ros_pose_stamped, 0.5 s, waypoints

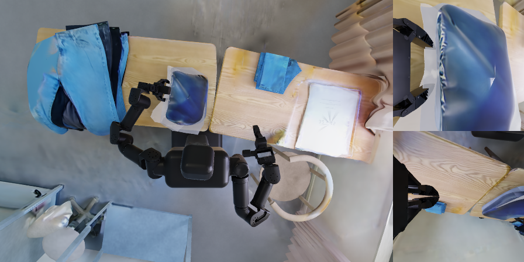R 179 -370 151, 76 14 -64, 63 11 77, 0. L 408 190 5, -9 -47 -88, -98 18 0, 94. Camera 350 -2 1600, -13 0 -99, 0 -100 0
right_pose: {position: {x: 0.1788, y: -0.3701, z: 0.1515}, orientation: {x: 0.583, y: 0.693, z: 0.327, w: 0.272}}
right_gripper: {position: 0.0000}
left_pose: {position: {x: 0.4078, y: 0.1897, z: 0.0055}, orientation: {x: 0.623, y: -0.743, z: 0.158, w: 0.190}}
left_gripper: {position: 0.0944}

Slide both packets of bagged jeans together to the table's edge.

right_pose: {position: {x: 0.1788, y: -0.3699, z: 0.1514}, orientation: {x: 0.583, y: 0.693, z: 0.326, w: 0.271}}
left_pose: {position: {x: 0.3853, y: 0.1280, z: 0.0083}, orientation: {x: 0.603, y: -0.749, z: 0.172, w: 0.215}}
